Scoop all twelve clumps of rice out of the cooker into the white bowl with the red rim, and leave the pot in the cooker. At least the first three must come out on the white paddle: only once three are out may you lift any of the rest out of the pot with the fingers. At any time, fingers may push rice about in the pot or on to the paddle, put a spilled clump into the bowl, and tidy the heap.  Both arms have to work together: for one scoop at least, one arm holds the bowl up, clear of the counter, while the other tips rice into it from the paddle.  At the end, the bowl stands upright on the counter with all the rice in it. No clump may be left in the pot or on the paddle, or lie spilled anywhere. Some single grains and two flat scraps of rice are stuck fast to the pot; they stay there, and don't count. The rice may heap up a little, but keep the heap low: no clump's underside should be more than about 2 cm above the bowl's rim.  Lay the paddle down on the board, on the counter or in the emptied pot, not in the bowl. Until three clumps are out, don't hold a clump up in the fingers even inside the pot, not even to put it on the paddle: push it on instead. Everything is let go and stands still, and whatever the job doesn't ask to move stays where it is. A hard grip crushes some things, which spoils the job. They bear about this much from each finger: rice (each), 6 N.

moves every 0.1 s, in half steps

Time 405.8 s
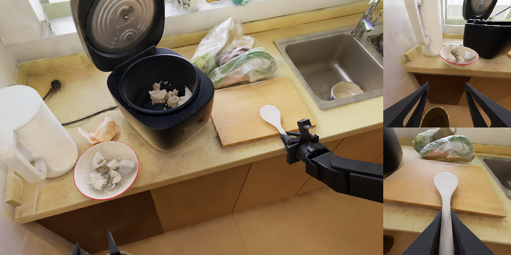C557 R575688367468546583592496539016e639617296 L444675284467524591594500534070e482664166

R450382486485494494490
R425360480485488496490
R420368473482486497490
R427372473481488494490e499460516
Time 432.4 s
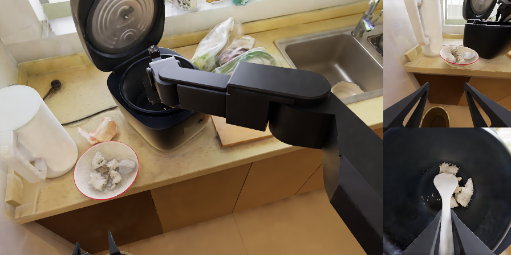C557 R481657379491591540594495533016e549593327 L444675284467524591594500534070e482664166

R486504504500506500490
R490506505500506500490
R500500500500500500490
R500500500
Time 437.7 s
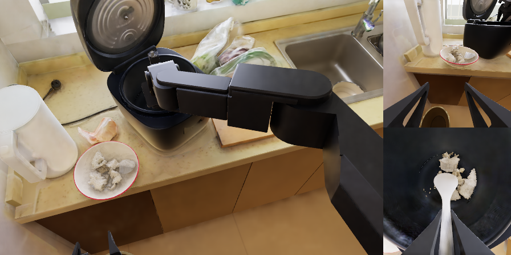C557 R481657373492594534595497532016e550593327 L444675284467524591594500534070e482664166

R503484511
R503484511
R505484512
R505484512
R504488509
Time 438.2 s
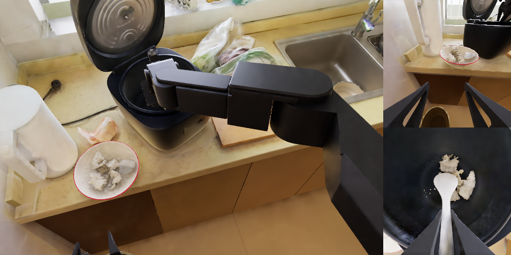C557 R481655374492593536595496532016e550592327 L444675284467524591594500534070e482664166

R504494507
R503500503
R503500503
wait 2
R502502501496500499490
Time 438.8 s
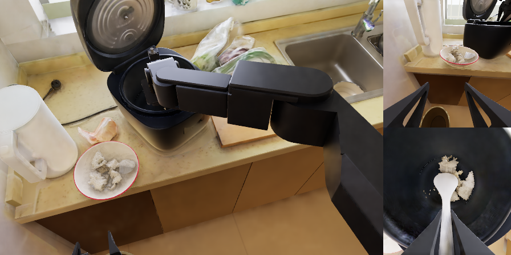C557 R482655374492593536595496532016e550592327 L444675284467524591594500534070e482664166

R503506503492500498490
R503508505490502497490
R499510502488502497490
R492510500488500497490
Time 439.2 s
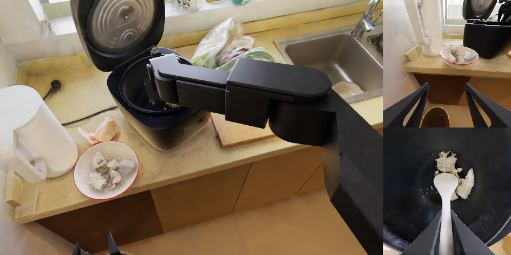C557 R483657375494596529595496531016e549591327 L444675284467524591594500534070e482664166

R491512502490498497490
R494512505490500497490
R496514505490502497490
R495510503
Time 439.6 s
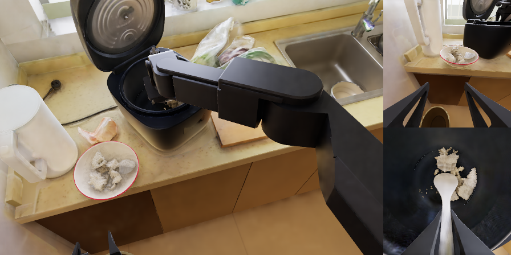C557 R483659377496597523595497531016e545591326 L444675284467524591594500534070e482664166

R495506496
R496506493
R496506493
R496506493
R496506493
R496506493
R496504493
R496504493
R497504495
R497502497
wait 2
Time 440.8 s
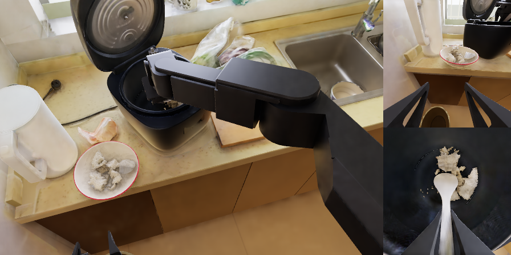C557 R482659376496597523595497531016e544591325 L444675284467524591594500534070e482664166

hold
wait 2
R500502500497502503490
R498506499493504508490
R496508501491506508490
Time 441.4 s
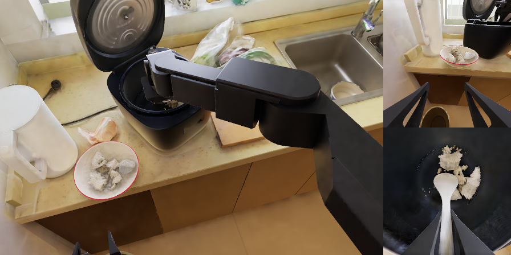C557 R481659376494598520595500531016e544591325 L444675284467524591594500534070e482664166

R499514502492508506490
R498518506491508502490
R491518504490504499490
R494516507496504499490
